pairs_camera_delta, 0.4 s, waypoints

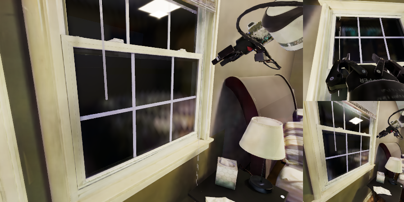R 310 -175 713, -58 43 69, -73 10 -68, 88. Camera 692, 1 -98 -20

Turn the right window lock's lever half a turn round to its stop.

position x=-46 y=-132 z=+86 rotation rx=+17.7 ry=-1.3 rz=+13.5
